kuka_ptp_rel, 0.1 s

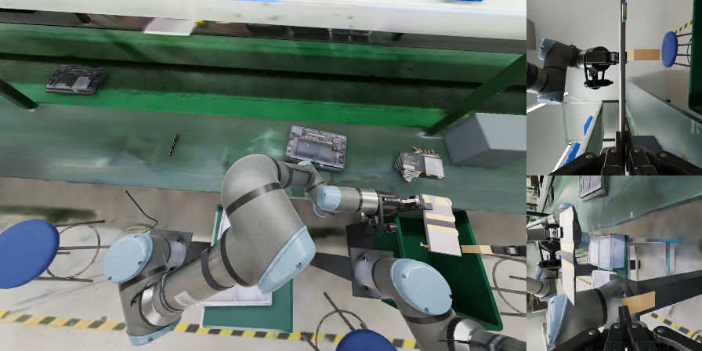R joints -153 -101 -106 -118 114 -76, 108 -651 187, 2 85 -52, 0 -52 -85, 1. L joints -147 -146 -86 51 57 90, 212 -458 203, 0 -100 -1, 0 1 -100, 6. Camera 59 36 752, 35 2 -93, 9 -100 1

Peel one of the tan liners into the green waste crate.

R: PTP_REL {A1 0.77, A2 -0.81, A3 -2.45, A4 7.26, A5 -1.12, A6 1.93}
R: GRIP(0.0)
L: GRIP(0.0)
